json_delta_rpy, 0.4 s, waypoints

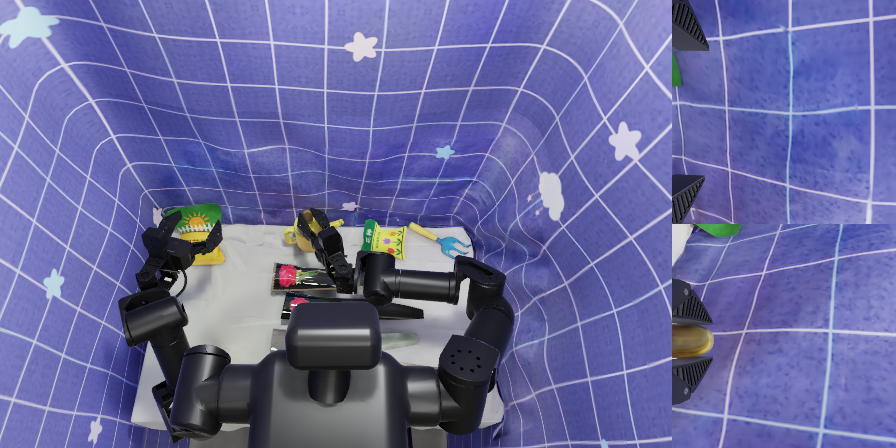R 528 69 184, 86 45 -24, 46 -89 0, 31. L 485 351 263, 93 -24 -26, -25 -97 -1, 108. Camera -101 -5 1235, 50 -1 -87, 0 -100 1

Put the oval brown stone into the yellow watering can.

{"right": {"position": {"x": 6.5, "y": 11.3, "z": -5.4}, "rotation": {"roll": 2.4, "pitch": -4.0, "yaw": 0.1}, "grip": 0.00}}
